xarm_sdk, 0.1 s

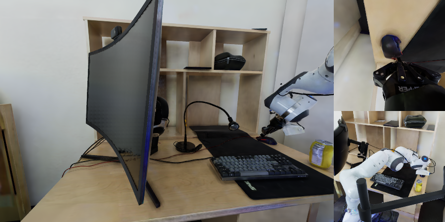R 773 -373 47, 59 10 -80, -14 99 2, 0. Camera 21 417 362, 97 -16 -17, -16 -99 1
arm.set_servo_cartesian([772.9, -372.8, 47.2, 178.6, 37.0, -172.9])
arm.set_gripper_position(0)

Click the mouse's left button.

arm.set_servo_cartesian([774.2, -374.3, 42.7, 178.9, 37.1, -172.7])
